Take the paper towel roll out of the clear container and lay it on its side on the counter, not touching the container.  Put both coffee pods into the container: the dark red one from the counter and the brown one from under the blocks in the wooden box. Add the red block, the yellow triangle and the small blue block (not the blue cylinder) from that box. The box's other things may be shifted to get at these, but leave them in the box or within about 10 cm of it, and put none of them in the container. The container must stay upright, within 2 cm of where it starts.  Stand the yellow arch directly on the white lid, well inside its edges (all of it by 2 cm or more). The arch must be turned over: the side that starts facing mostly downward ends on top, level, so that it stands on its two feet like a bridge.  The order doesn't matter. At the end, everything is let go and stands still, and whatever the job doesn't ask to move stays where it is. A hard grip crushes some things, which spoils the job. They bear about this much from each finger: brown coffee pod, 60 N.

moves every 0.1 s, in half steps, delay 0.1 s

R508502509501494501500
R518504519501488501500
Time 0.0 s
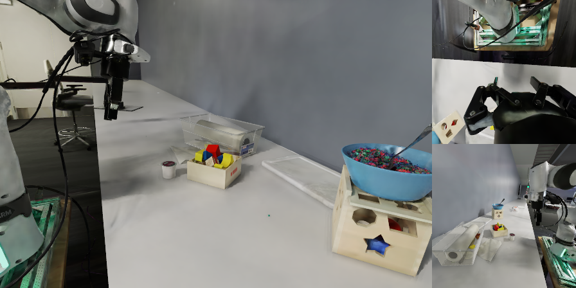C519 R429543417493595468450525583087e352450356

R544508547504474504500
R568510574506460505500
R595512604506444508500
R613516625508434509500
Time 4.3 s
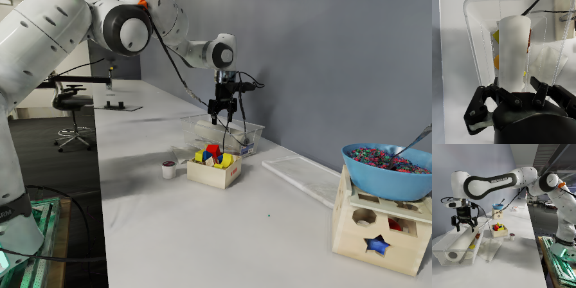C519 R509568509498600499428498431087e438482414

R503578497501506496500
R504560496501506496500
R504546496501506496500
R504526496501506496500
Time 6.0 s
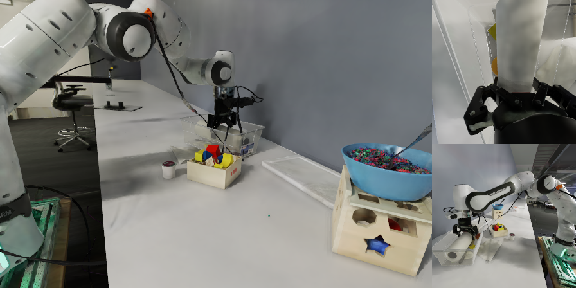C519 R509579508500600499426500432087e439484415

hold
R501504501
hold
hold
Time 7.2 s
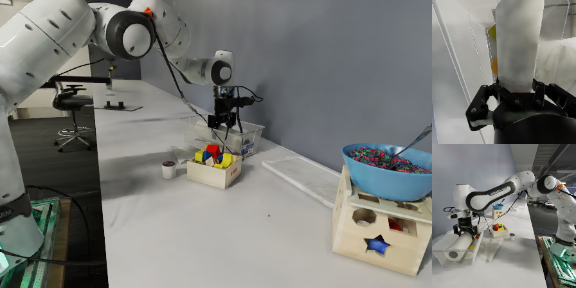C519 R509579508500600500426500432078e439484415

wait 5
R499488501
R499474501
R499436501
R499398501
R494364497
R491340492
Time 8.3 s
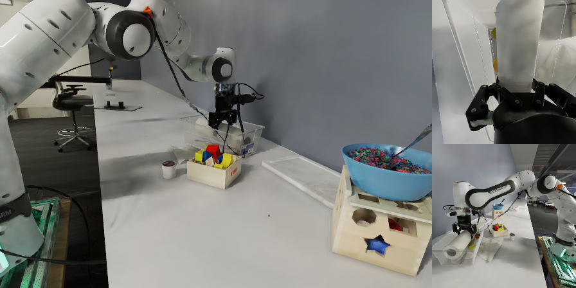C519 R510574509500600501426501433078e438483414

R455340473497506500490
R424350456496512502490
R376384435494520500490
R338412417493526502490
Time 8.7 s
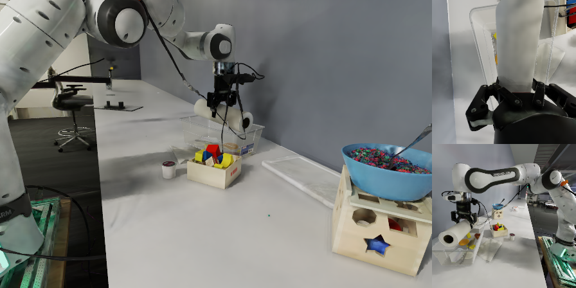C519 R505552509499600503423502436078e432473410

R312452404492530500490
R302478398493534496490
R302510395494534495490
R304530395494534495490
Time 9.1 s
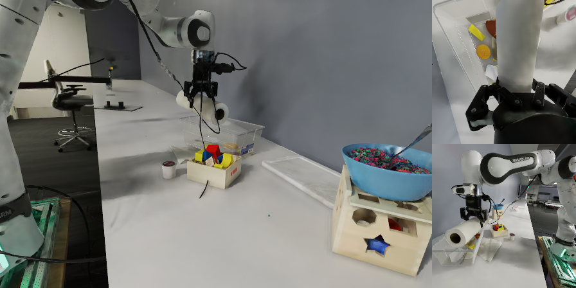C519 R478548502497600502415498447078e419458401

R316554400495534493490
R328570405495536493490
R341586417497536492490
R351596426497534492490
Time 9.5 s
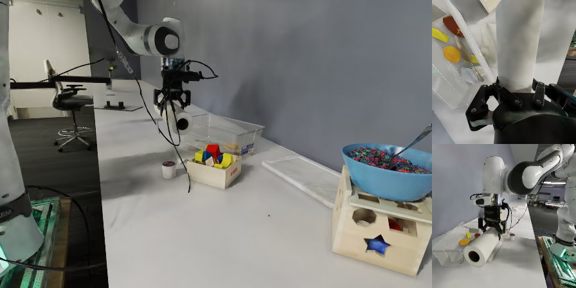C519 R452559493497600500408497461078e405449394

R372592436498530493490
R388586445498528493490
R423572458500522494490
R449562467500516494490
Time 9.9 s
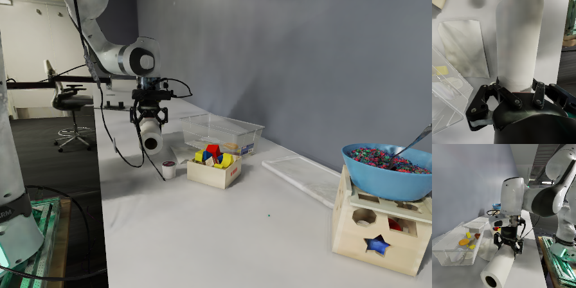C519 R433575487497600500403497474078e400447393

R477544477501510493490
R494532486498506493490
R501516493498502493490
R504504498498500493490
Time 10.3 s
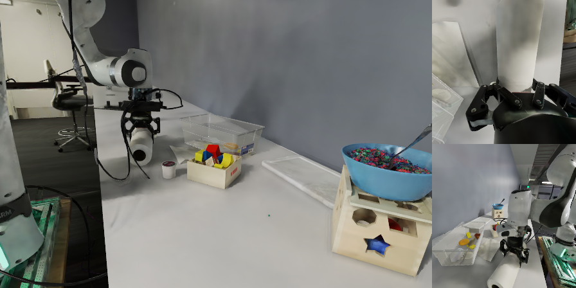C519 R430582484497600500402498478078e399448393

hold
hold
hold
hold
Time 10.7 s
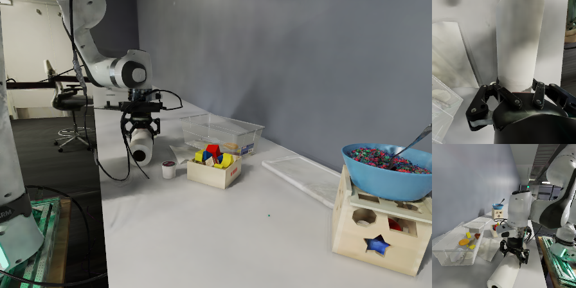C519 R430582484498600500402498478078e400448394

hold
hold
hold
hold
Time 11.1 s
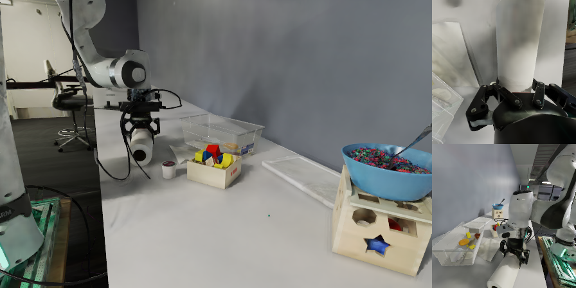C519 R430582485500600499402500478078e400448394

hold
hold
hold
R501498499500500500514
R500498497500500500510
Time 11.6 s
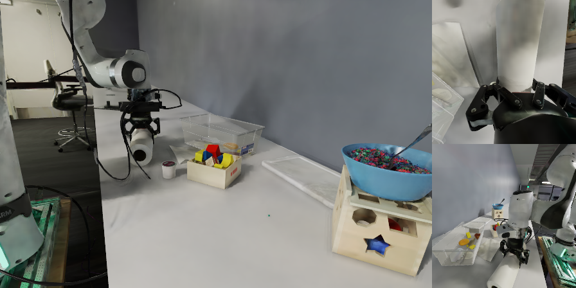C519 R430582484500600499402500478078e400448394

R500498497500500500510
R500498497500500500505
R500484497
R500470497
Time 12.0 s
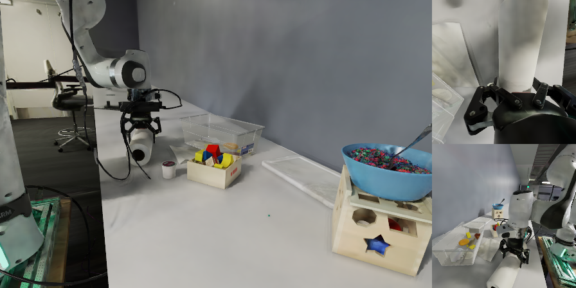C519 R430582484500600499402500478088e399447393

R500432494500502500500
R497400489499504501500
R511366467499516501500
R523346448499524501500
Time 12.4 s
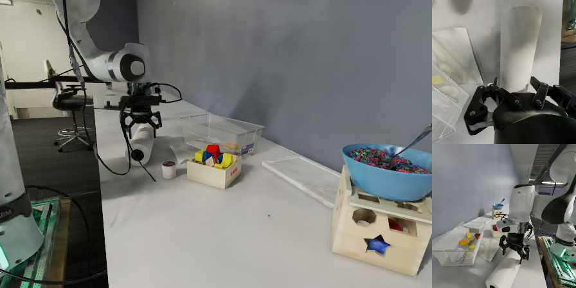C519 R431572484501600500402501482088e394446388

R565362427500538500500
R601388414500546500500
R632426409501548501500
R645456413502548504500
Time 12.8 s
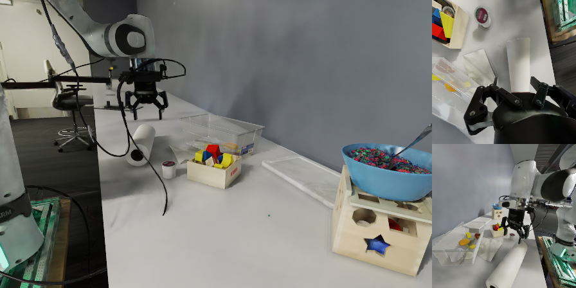C519 R445553473505600501400505502088e385443379

R651480421500546506500
R652492429500544506500
R657504439499546504500
R664514446499548504500
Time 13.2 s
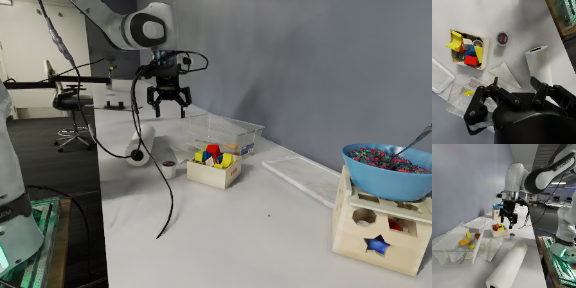C519 R469549460506600502404506526088e387443377

R658526456499546504500
R652534465499542504500
R633536477499536504500
R615534485500530503500
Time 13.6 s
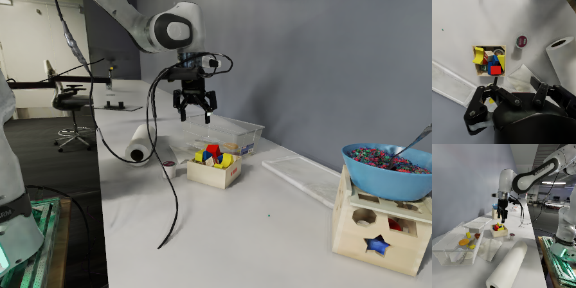C519 R490552450507600500412506547088e397444380

R586528497500520503500
R562522502500514503500
R539514508500508503500
R526510510
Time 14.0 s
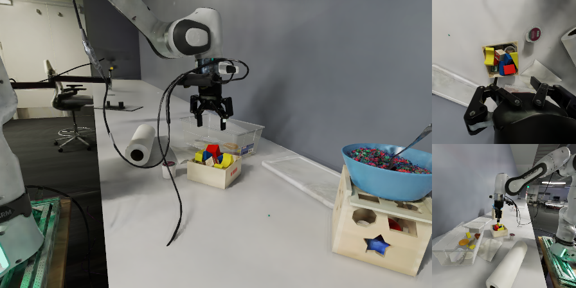C519 R499554448506600500416505554088e404446382

R516508509
R513508506
R512508505
R512508505
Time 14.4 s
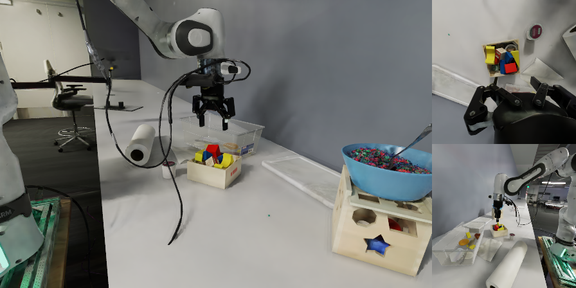C519 R500554449506600500417505556088e406446383

R510508504
R507506504
R502504504
hold
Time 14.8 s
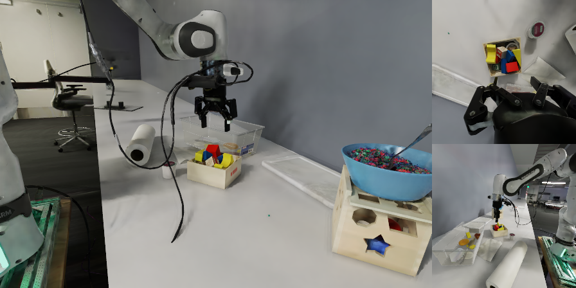C519 R502556450506600500417505556088e408447383

R494498500
R494496497
R496496496
R496498496
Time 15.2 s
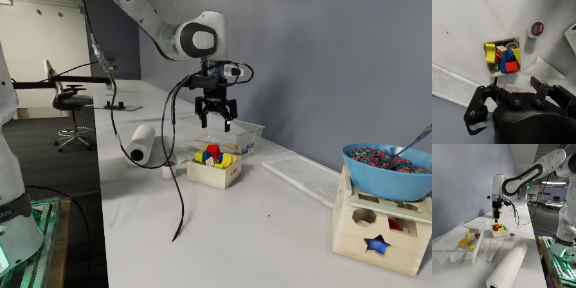C519 R502556450505600500417504556088e408447384

R497498497
R497498497
R497498497
R497498497
R497510497500498500472
R498524496501496501472
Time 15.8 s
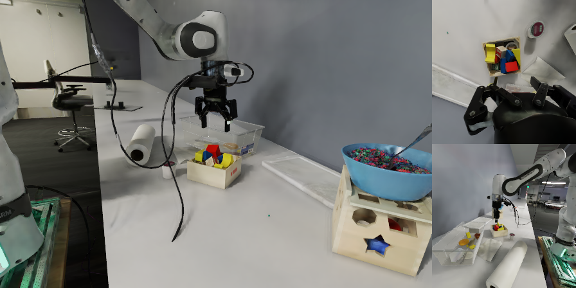C519 R502556450505600500417504556085e409447384

R498550496503494503474
R500576497504492501484
R504592501504494501493
R507598504506494500500
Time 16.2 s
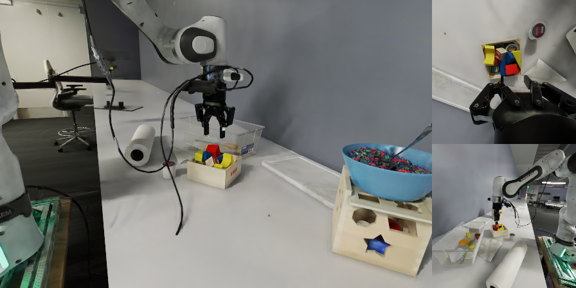C519 R501562449504600500417503555059e410448384

R509580505504494498500
R510562504504496498500
R510538504
R510522504
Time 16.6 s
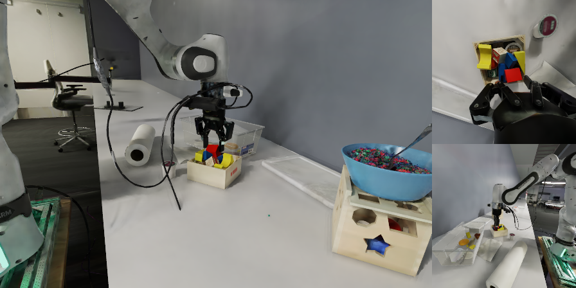C519 R501572449503600500416502554059e414450386

R509512502
R509510502
R509510502
R507510501
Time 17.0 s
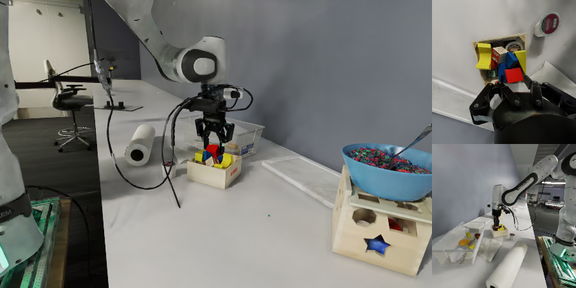C519 R502572450503600501416502554059e415450386

R504508498
R501506499
hold
hold
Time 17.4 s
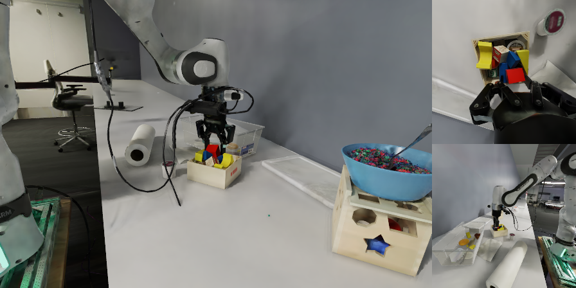C519 R502573449504600502416502553059e416451386

hold
hold
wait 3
R500498500500500500460
R500498500500500500460
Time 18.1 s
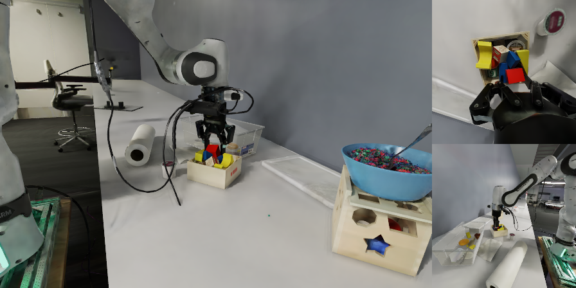C519 R502573449504600502415502553057e416451386

R500498500500500500460
R500498500500500500460
R500498500500500500461
R500498500500500500461
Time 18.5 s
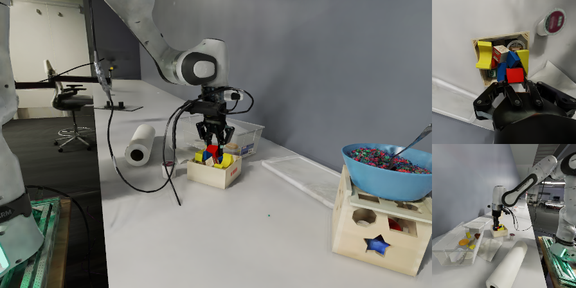C519 R502573449504600502415502553040e416451386

R500498500500500500461
R500482500
R500468500
R506436508500498500490
R511408515499496501490
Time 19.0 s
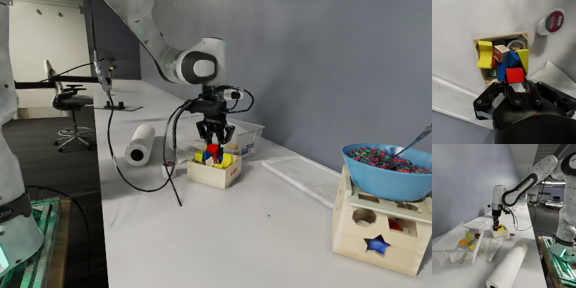C519 R503571450505600502415503553040e415450386

R529384545497490503490
R545372575497484506490
R560388616496478507490
R570412646495474509490
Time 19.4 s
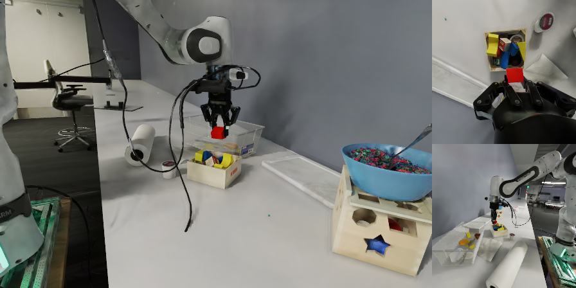C519 R508553457506600501412505547040e415451388

R579468667493470510490
R585516678492468512490
R570592646492468512490
R554646610493470510490
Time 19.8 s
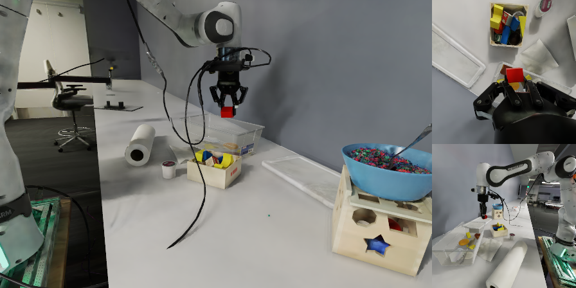C519 R515547480504600499405504532040e426460397

R535670566492474509490
R522664538495478506490
R517632526499486504490
R514604518500490503490
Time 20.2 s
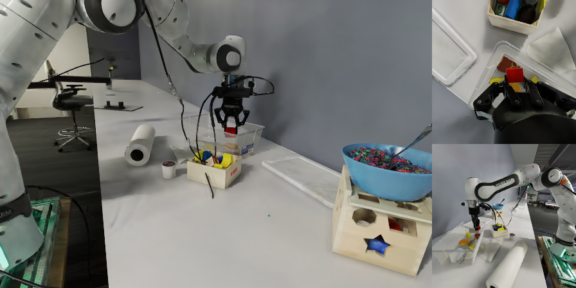C519 R518570487500600496402501522040e436473406

R512570513
R512548511
R510526509
R510512509
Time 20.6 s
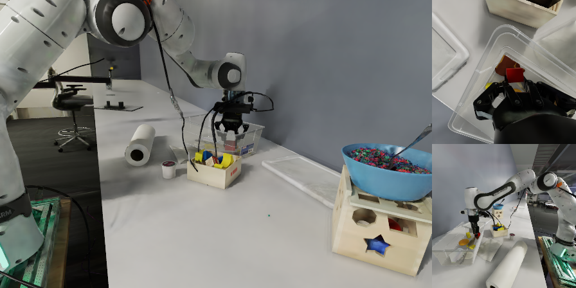C519 R518582488499600495402500519040e439478408

R509504508
R509504508
R507504507
R507506507
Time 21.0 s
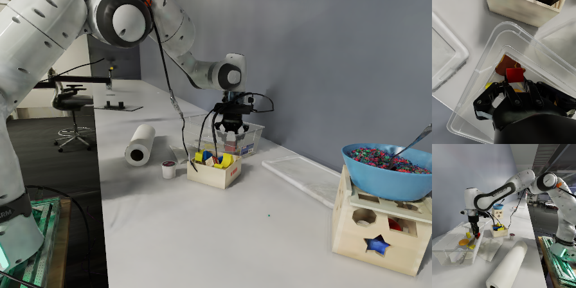C519 R518582488500600496402500518040e440478408

R506506505
R504506504
R502504504
hold
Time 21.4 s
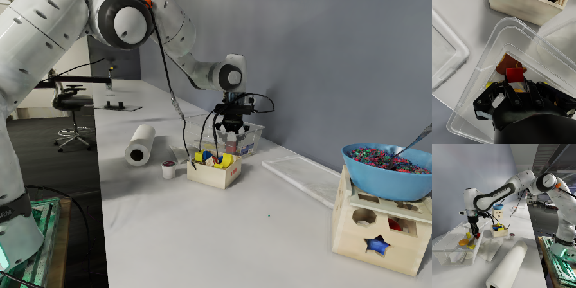C519 R519583489500600496402501518040e440479408

hold
hold
R498498496
R498498496
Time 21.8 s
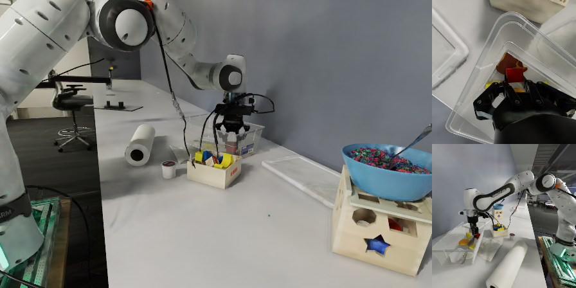C519 R519583489500600496402501518040e441480408

R498498496
R497500497
R497500497
R497500497
R497500497500502500516
R497498497500502500516
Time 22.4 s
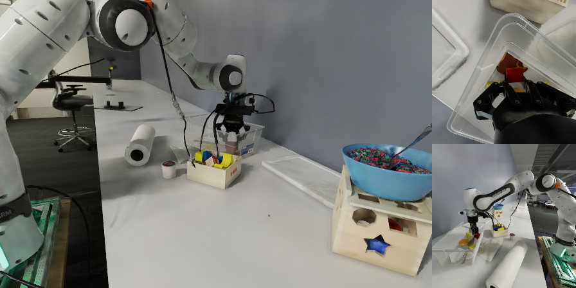C519 R519583489500600496402500518040e441480408

R497498497500502500516
R497498497500502500510
R497484497
R497470497
